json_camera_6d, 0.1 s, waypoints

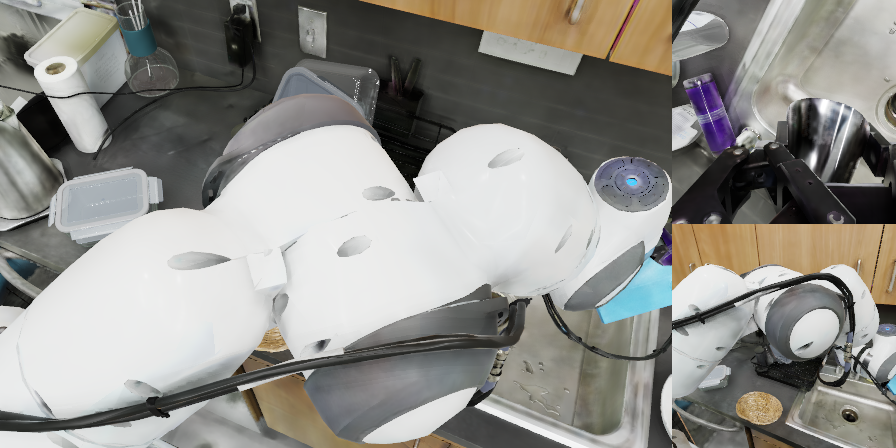R 436 80 835, 38 37 85, -91 33 26, 56. Camera 1016, 0 -58 -82
{"arm": {"position": [0.436, 0.080, 0.835], "rotation": [0.180, 0.869, -0.460, -0.907, 0.328, 0.265], "gripper": 0.056}}

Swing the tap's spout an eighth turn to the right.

{"arm": {"position": [0.488, 0.065, 0.846], "rotation": [0.380, 0.816, -0.437, -0.860, 0.485, 0.159], "gripper": 0.040}}
